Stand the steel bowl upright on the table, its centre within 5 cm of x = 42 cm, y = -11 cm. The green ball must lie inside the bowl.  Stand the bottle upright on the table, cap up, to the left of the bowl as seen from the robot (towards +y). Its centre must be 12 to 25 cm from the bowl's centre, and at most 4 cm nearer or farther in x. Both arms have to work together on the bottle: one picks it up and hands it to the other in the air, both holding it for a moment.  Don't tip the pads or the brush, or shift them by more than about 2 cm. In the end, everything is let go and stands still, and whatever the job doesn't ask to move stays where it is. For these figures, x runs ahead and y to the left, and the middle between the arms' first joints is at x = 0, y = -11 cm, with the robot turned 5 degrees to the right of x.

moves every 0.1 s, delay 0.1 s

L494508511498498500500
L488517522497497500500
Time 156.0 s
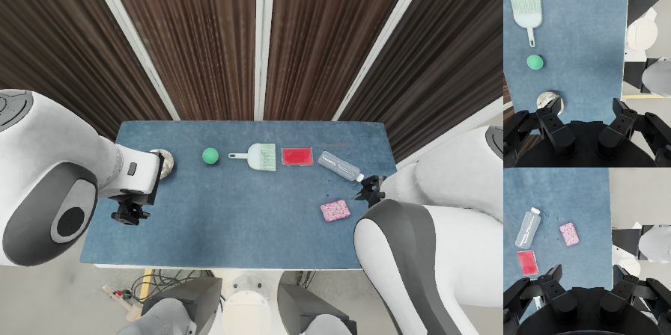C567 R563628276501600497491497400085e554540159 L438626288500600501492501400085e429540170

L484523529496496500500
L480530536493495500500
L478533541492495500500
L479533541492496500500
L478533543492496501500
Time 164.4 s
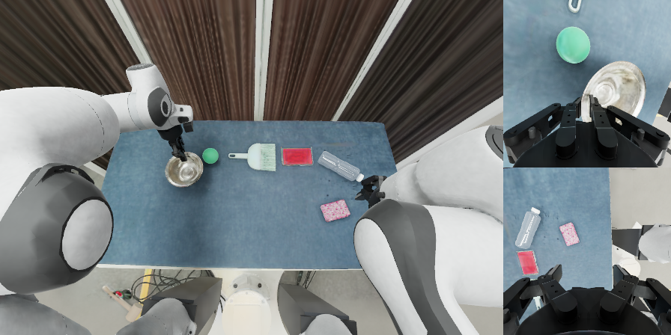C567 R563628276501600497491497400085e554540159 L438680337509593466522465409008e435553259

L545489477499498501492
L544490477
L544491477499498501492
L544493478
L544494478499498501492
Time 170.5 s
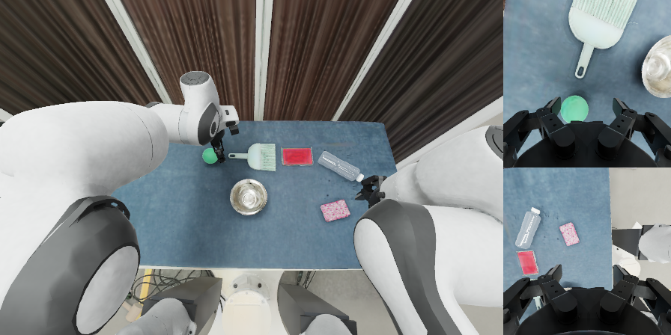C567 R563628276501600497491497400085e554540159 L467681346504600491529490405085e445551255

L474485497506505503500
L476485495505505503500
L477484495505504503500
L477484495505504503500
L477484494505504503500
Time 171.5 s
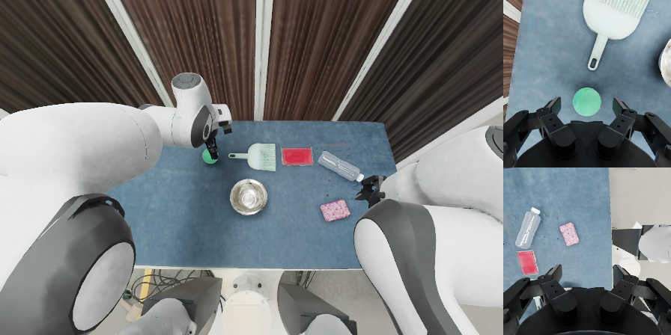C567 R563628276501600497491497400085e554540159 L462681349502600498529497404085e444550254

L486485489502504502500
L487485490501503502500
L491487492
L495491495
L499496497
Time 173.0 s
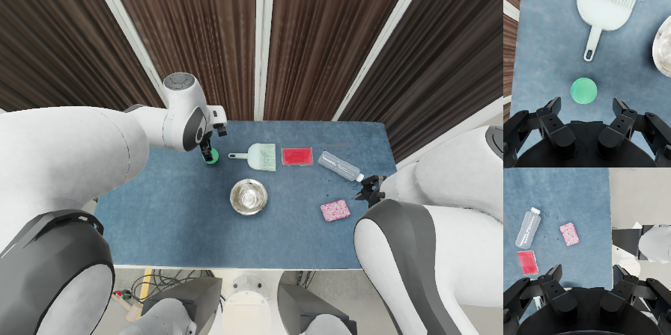C567 R563628276501600497491497400085e554540159 L458677346500600499525499403085e442547250

L501501504
L500500504
L500500503
L500499501
hold
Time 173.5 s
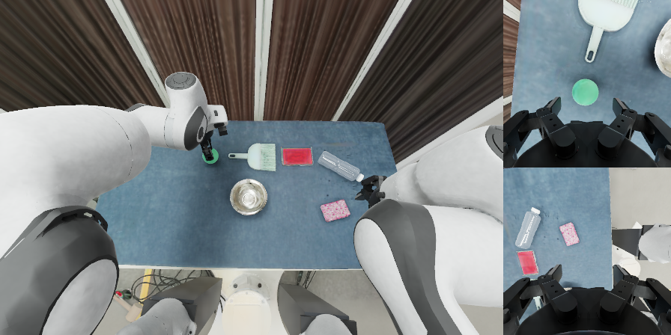C567 R563628276501600497491497400085e554540159 L459677347500600499525499403085e442547251

hold
hold
hold
R501505507500492500500 L498514500
R503510514500484500500 L496529501
R503511515500484500500 L496531501
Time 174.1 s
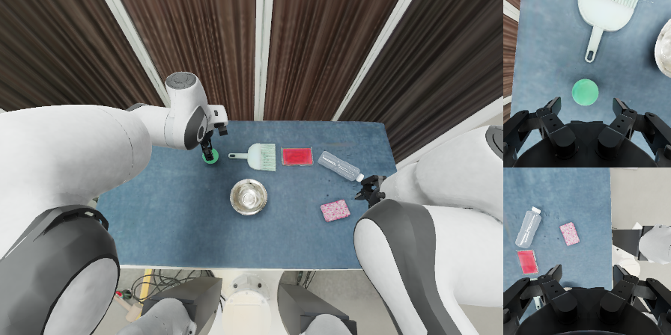C567 R563628276501600498496498400085e554540160 L458679346500600498525498403085e443549252

R504516519499482500500 L496540503
R506520522498479500500 L497545504
R507518520498482499500 L498536505
R508519523497480499500 L498530505
R509520526498477499500 L499524506
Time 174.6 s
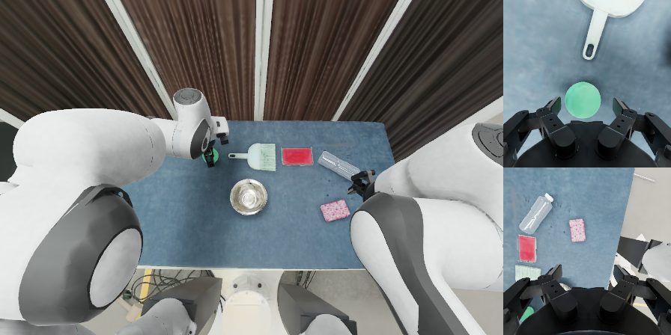C567 R563632281500600499519499402085e556538166 L457693345499600497525497403085e444554258

R509521530498473499500 L500514507503500498500
R510522532498472498500 L500507506503500498500
R510523533498471498500 L500503505502500498500
R510524533498471498500 L500500505
R510524533498471498500 L500500505502500498460
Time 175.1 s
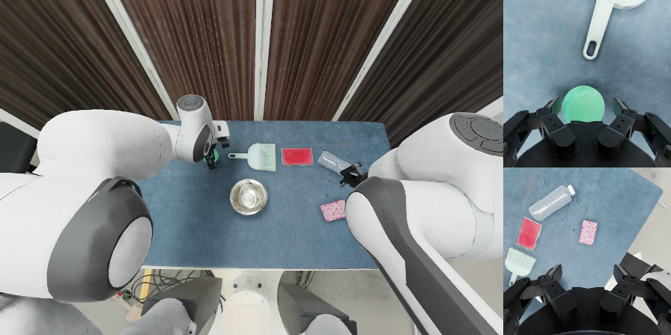C567 R565637289500600500548500412085e559535176 L457697346498600497525498403085e445556261

R510524532498471498500 L500501504502500498460
R510524532498471498500 L500501503501500498460
R510524532498471498500 L501502501501500498460
R510524533498471497500 L502502500500500498460
R510524533498471497500 L502502499500500499460
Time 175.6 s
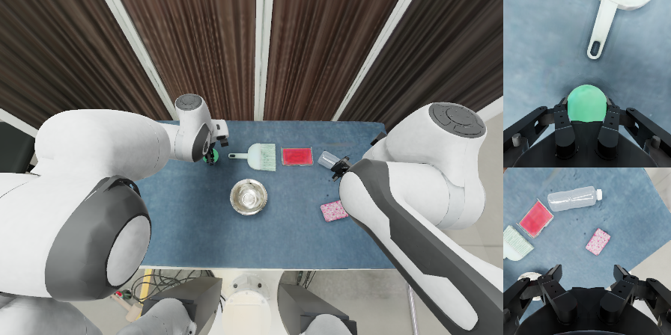C567 R566645299499600500578501438085e561533190 L457696348500600499525499403050e444556261

R510525533499471498500 L502502498500500499460
R510525533499471498500 L502502498500500500460
R510525532499471498500 L504486497
R508525532498472499500 L505471495
R505520525498480499500 L505470494
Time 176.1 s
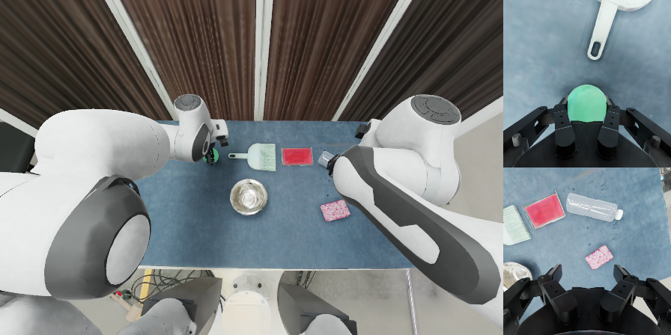C567 R569651308501600501596499471085e560533203 L457696348500600499525499403050e444556260

R504520526499480500500 L510462486
R504521528499478501500 L515459476
R504522530499475501500 L521460465
R505524531499474501500 L526463455
R503521526499481501500 L519471460
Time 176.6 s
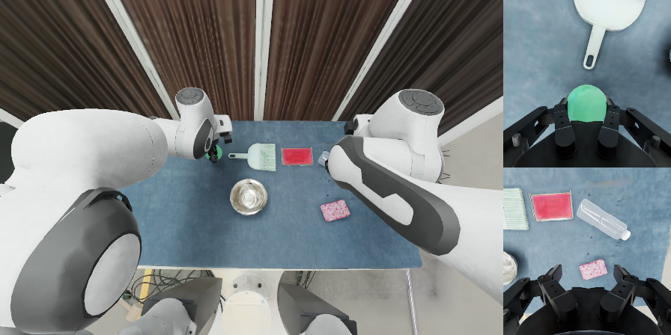C567 R571656314502600501600498497085e559535212 L463688346501600500524500403050e444552256

R503521526499481501500 L519476457
R504521526499479501500 L519479456499498502490
R503518523500483501500 L513482462499498502490
R504520524500482501500 L516481460
R504521526500480501500 L519480459
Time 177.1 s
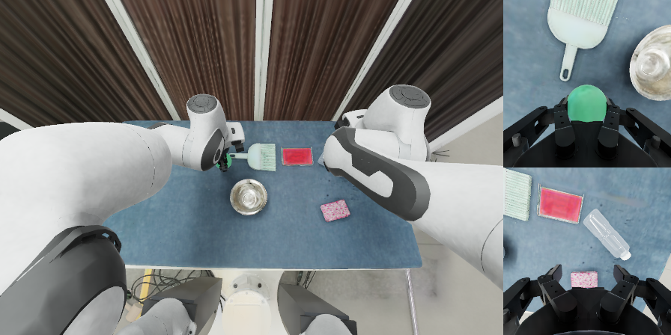C567 R572661322502600501597498525085e558538222 L474683334502600499523498403050e446546247

R504519522499484502500 L514481465500498502490
R504520525499482502500 L517481463501498502490
R504522527499480502500 L518480460501498502490
R503519523500483502500 L513482466501498503490
R503521525500482502500 L515482463501498503490
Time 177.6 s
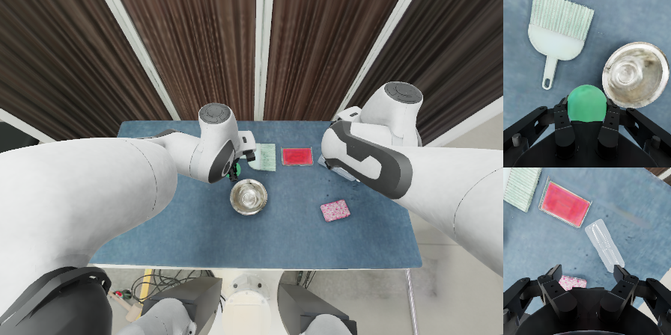C567 R574665328502600501588498548085e558541229 L483680324503600498524497403050e447543241

R503523526500480502500 L517481462501498503490
R502520523500483502500 L511483467501499503490
R502520524500483502500 L511485467502499503490
R502520523500484502500 L509487468502499503490
R501519523500484502500 L508489470502499503490
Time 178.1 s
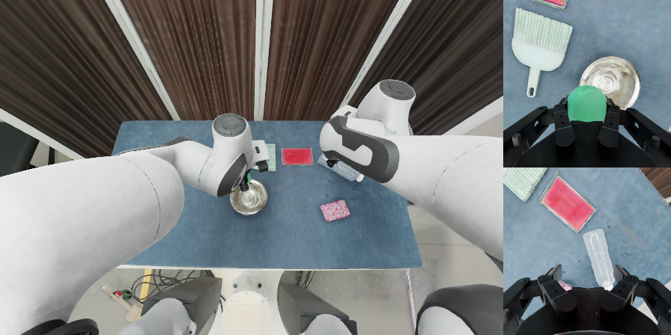C567 R575670334501600501574498567085e558544235 L491678314503600497524497403050e448540236

R501517519500488502500 L504490475502499503490
R501516518500490502500 L501493479502499503490
R501514516500491502500 L499496482502499503490
R500513515500491502500 L498497484502499503490
R500513514500492502500 L498498485502498503490
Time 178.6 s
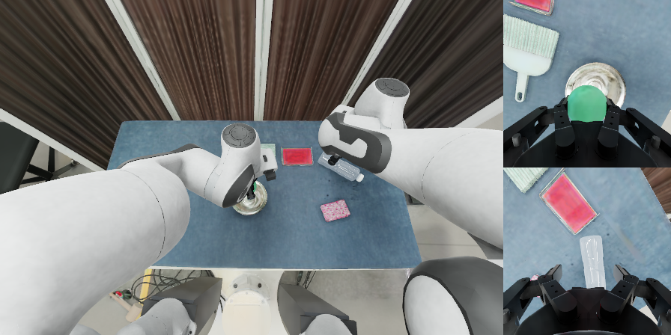C567 R576673338501600501564499577085e559547240 L495678309503600497524496403050e448540234

R500513514500493502500 L498498486502498503490
R500513513500493502500 L498498487502499503490
R501513513500493502500 L499499487502499503490
R501512512500494502500 L498498488502499503490
R501511510500496502500 L497498490502499503490
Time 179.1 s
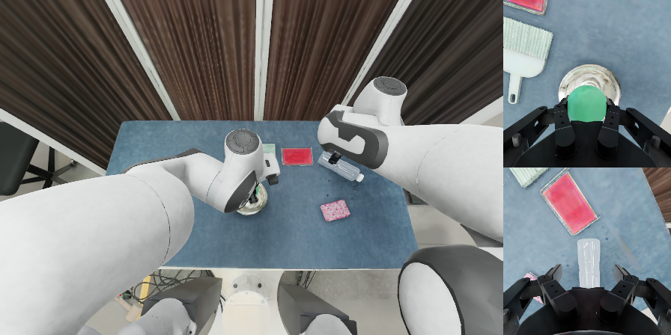C567 R576674340501600501557499582085e559549242 L497680306503600497524496403050e449539233

R500510509 L495497492502499503490
R499509507 L494496494502499503490
R499508507 L494496495502499503490
R499508506 L494496495502499503490
R499507506 L495495495502499503490
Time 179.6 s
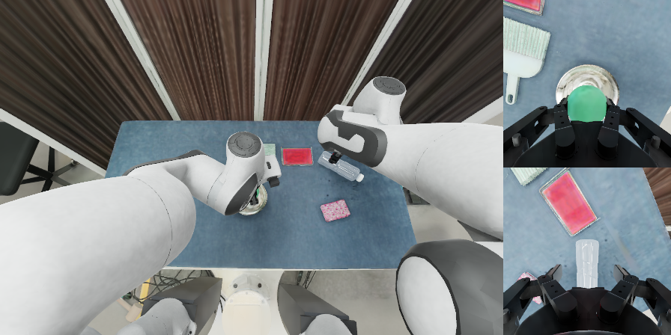C567 R576675341500600501555499583085e560550243 L497680305502600497525497403050e449539233

R500506504 L496495495
R500503503 L496494497
L496495499
L496497500
R499498499 L498499501
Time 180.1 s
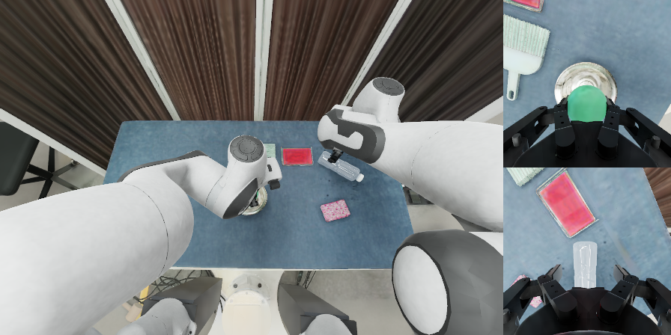C567 R577677343499600501555500583085e560551245 L496679304500600499525499403050e448539231

R499498499
R499498498
R500498498 L501502500
R500498498
R500498498
R500498498
R500498498
R500498498
R500498498
R498509497 L501517501
R497520496 L501531502
R496530495 L502544503
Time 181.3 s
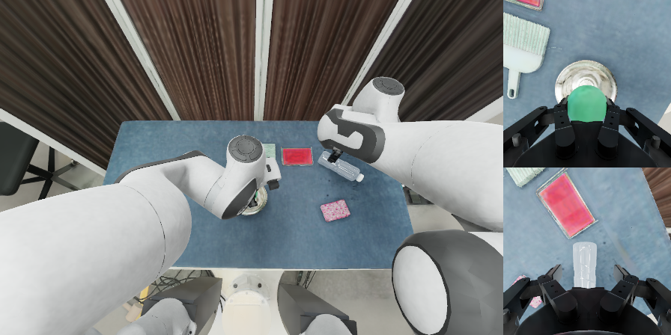C567 R576677343499600501555500583085e560551246 L496679303500600499525499403050e448539232

R496543496 L503543504
R497552498 L503537504
R499544500 L504523505
R500539502 L505511507
R501532503 L506503508
